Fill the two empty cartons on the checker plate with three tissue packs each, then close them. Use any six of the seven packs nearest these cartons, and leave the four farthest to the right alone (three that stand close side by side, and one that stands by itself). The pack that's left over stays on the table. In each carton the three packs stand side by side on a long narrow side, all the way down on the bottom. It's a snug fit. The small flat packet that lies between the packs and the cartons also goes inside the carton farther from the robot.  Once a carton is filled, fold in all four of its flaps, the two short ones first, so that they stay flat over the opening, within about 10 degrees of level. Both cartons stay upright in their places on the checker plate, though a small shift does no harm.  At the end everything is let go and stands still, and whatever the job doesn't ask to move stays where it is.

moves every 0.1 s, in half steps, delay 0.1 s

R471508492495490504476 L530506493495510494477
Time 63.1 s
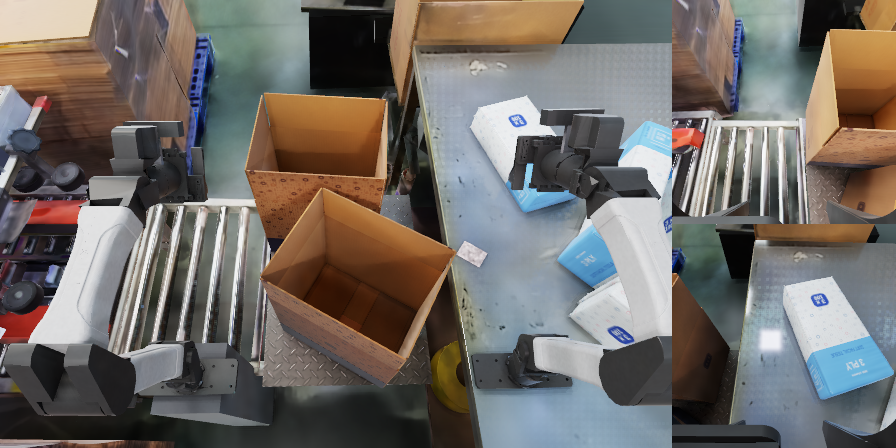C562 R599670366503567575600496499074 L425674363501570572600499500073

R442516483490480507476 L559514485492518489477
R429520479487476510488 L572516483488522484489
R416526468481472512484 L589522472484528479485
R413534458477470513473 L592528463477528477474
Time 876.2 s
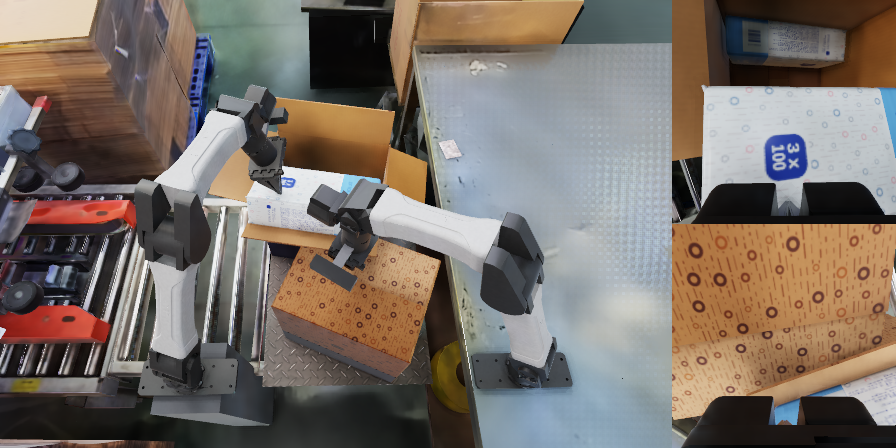C562 R518705349498599510415493552000 L469701379527595513596474488000

R496494498
R497494500
R497494502
R497494502
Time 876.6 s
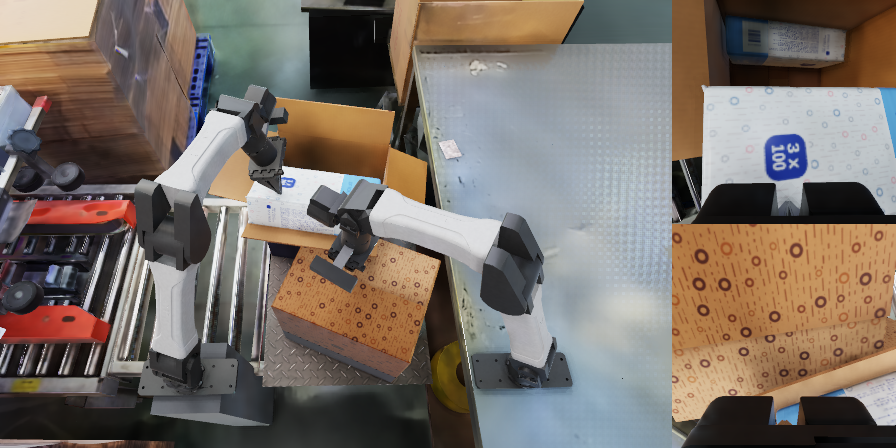C562 R517705348498600509414494551000 L469701379527595513596474488000

R500494503
R497494502
R498494501
R498494501
R498494501
R498496501
R496506511
R493518518
R493530518
R493542518
R495550514
R495552514
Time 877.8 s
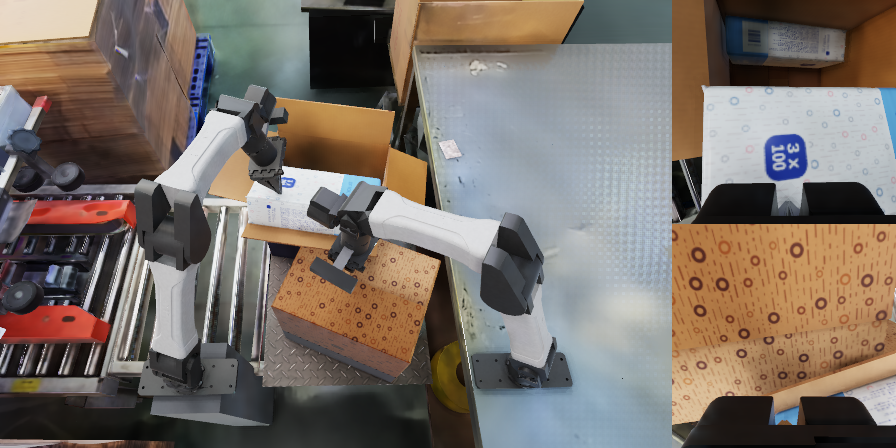C562 R517708348498600509414494550000 L469701379527595513596474488000

R492548516
R490546517
R492546516
R494548515
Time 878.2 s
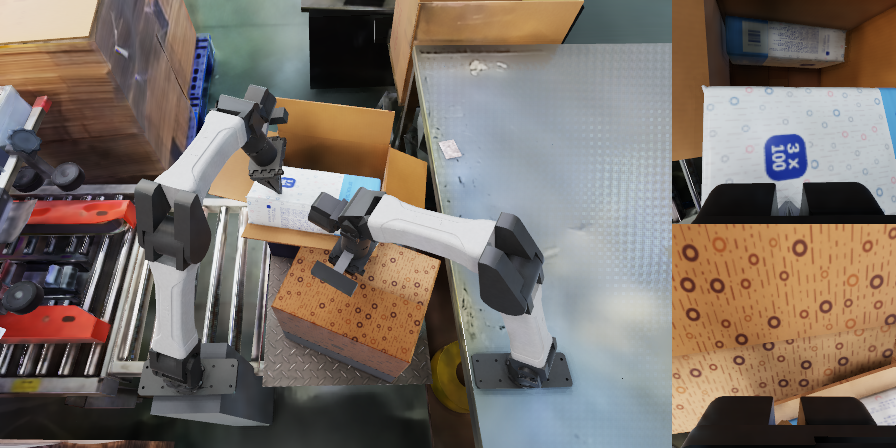C562 R517711348497600509414492550000 L469701379527595513596474488000

R495550514
R495550514
R494552509
R496552505
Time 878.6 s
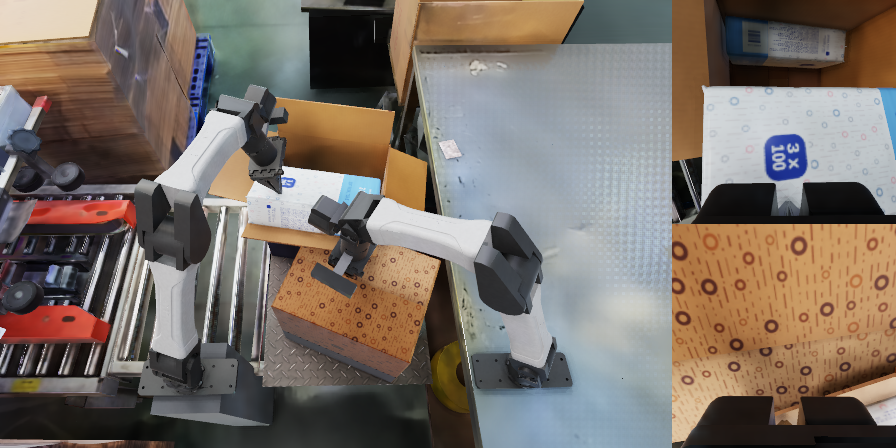C562 R517714348496599510414492550000 L469701379527595513596474488000

R498552507
R499554508
R499550508
R497550510
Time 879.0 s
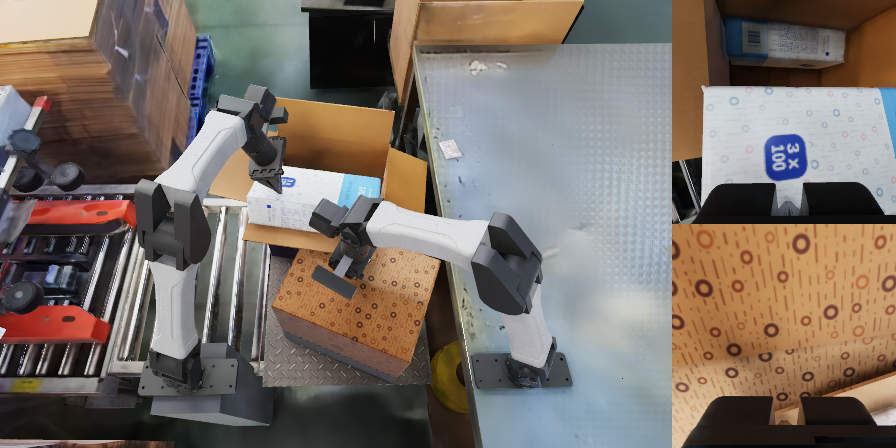C562 R517716348496599510414491550000 L469701379527595513596474488000

R499554508
R499550508
R499552506
R501554504496504495500
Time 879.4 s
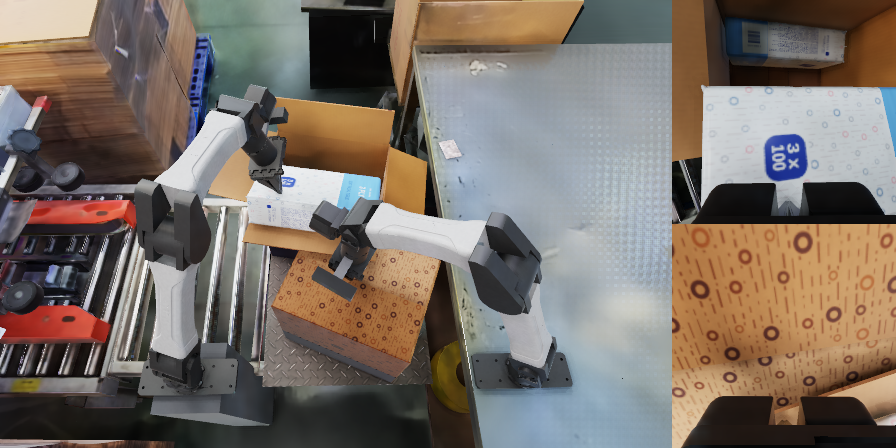C562 R517718348496599510414491550000 L469701379527595513596474488000

R500554503496504495500
R501550504496504495500
R501546504496504495500
R501544504496504495500
